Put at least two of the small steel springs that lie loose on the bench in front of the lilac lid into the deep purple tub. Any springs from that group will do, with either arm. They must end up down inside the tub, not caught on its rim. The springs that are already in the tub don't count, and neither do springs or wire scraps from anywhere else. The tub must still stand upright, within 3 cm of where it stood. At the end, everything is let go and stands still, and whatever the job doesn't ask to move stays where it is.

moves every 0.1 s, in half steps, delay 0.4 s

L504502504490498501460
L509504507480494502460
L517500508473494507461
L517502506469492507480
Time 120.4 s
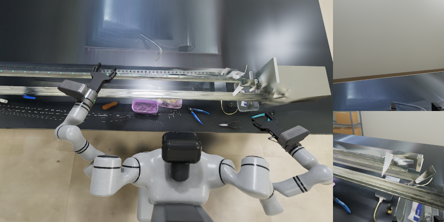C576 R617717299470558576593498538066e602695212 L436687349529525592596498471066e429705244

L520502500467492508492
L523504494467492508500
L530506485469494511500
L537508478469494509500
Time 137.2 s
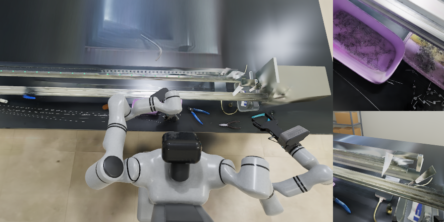C576 R617717299470558576593498538066e602695212 L508755304500600500587500549010e457678295

L498506500
L498506500
L498504500
L498494500498500500499
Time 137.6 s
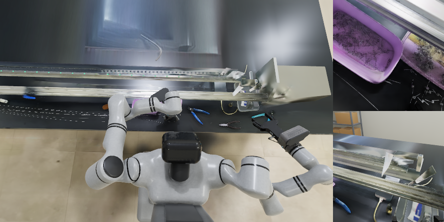C576 R617717299470558576593498538066e602695212 L508755305500600501588500548002e457678295

L498482500
L496462502500516498499
L498450502502532498499e492464519
L492450503502536500499
L487452505502538500499
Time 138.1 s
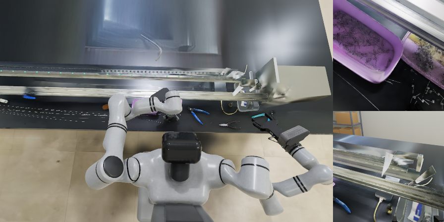C576 R617717299470558576593498538066e602695212 L508753304500600500587500549002e457676296

L490472503500520500499
L496490504
hold
hold
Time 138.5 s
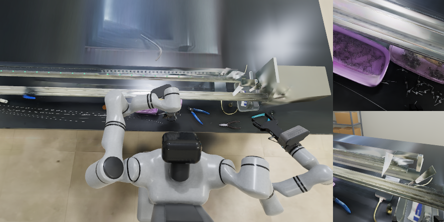C576 R617717299470558576593498538066e602695212 L507743304501600500597499524002e455671298

hold
hold
L483484506502504500499
L466470512502508500499
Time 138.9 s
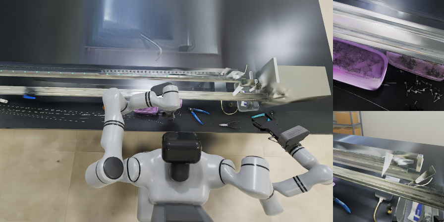C576 R617717299470558576593498538066e602695212 L506742305501600500598499522002e453669299

L447468520500510502499
L437472523500510502499
L447480520500506500499
L445488522500506500499
L437492525500508500499
L439492523500506500499
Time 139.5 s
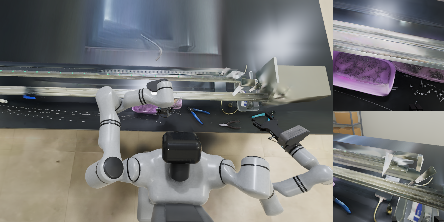C576 R617717299470558576593498538066e602695212 L498736308501600501599499514002e447666300

L441506522500506500499
L439520523500508500499
L443524520500506502499
L456534513500504502499
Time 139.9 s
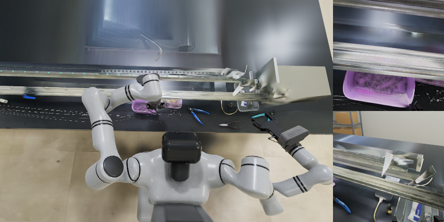C576 R617717299470558576593498538066e602695212 L486734313501600501600499508002e437664298

L471542509500506500499
L477542506
L481534504500502500499
L490518501
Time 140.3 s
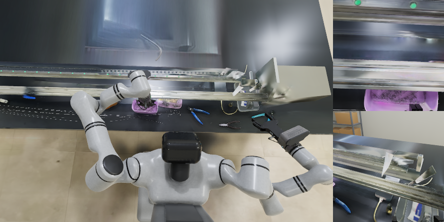C576 R617717299470558576593498538066e602695212 L476738317501600501600499501002e429665295

L496516500
L498520500
L496522498
L498518498
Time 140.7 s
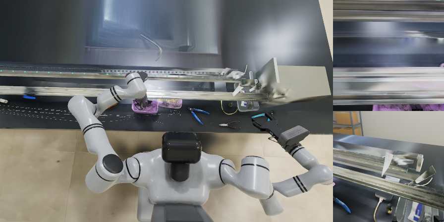C576 R617717299470558576593498538066e602695212 L473744318501600501600499498002e426668292

L498518498
L498518500
L496518500
L498512498
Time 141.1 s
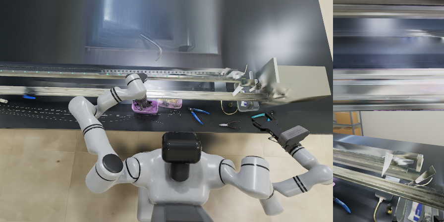C576 R617717299470558576593498538066e602695212 L472747318501600501600499498002e426669291

L498506496
L498504498
L498504498
hold
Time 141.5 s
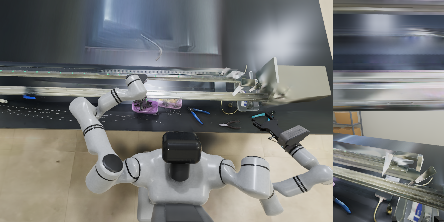C576 R617717299470558576593498538066e602695212 L472750318501600501600499498002e426671291

hold
hold
L500500500498500500516
L500500500498500500516
L502500500500500500512
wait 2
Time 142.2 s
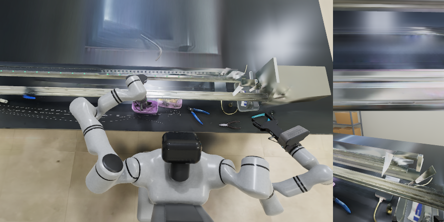C576 R617717299470558576593498538066e602695212 L472751318501600500600500498010e426671291

hold
hold
L500478500
L500456500
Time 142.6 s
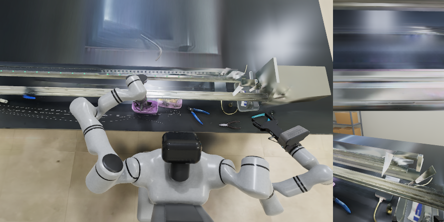C576 R617717299470558576593498538066e602695212 L472750318501600500600499498017e426670291

L500436498
L497430490
L487426474502500500524
L476426461502500502523
L459436455500500502540
L451442456500500500528
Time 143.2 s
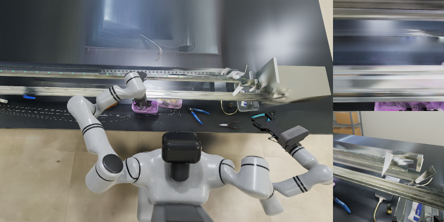C576 R617717299470558576593498538066e602695212 L472739316501600500600499498017e425665292

L465470474500498502516
L485492492
hold
hold
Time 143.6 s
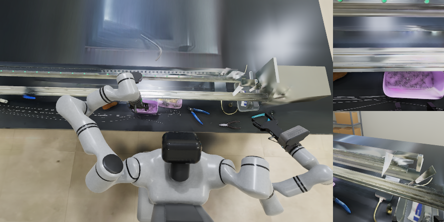C576 R617717299470558576593498538066e602695212 L465725307501600500600499498064e420659291

hold
hold
hold
hold
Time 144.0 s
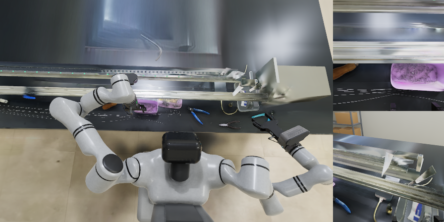C576 R617717299470558576593498538066e602695212 L465724307500600501600500498065e417658290

hold
hold
hold
hold
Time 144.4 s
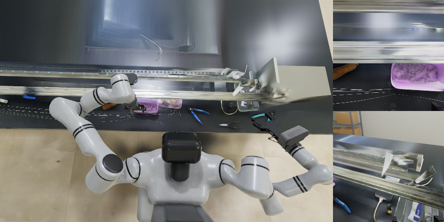C576 R617717299470558576593498538066e602695212 L464724307500600501600500498065e417658290

hold
hold
hold
hold
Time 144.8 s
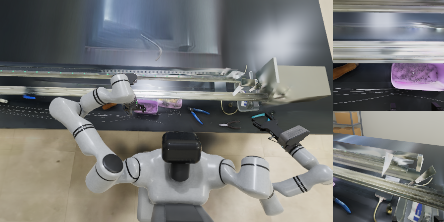C576 R617717299470558576593498538066e602695212 L464724307500600500600500498065e417658289

done
